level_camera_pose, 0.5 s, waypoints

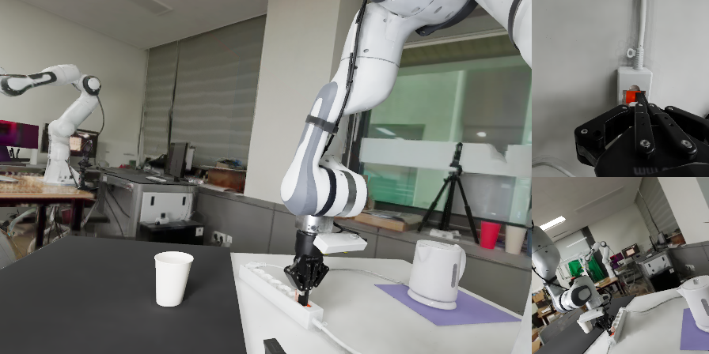R 129 306 704, 0 100 0, -82 0 -57, 0. Camera 357, 0 4 100, 99 -13 0
R532577426500600500418500443000

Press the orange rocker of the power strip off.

R533570426500600500418500443000
